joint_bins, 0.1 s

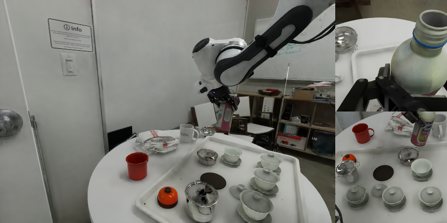R joints 22 46 -28 -85 -23 117 -71, 678 -142 256, -12 -64 -76, -99 12 6, 67. Camera 425 611 435, 61 -75 -26, -77 -64 2

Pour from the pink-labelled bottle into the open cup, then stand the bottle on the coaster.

124 129 132 127 134 129 127 81
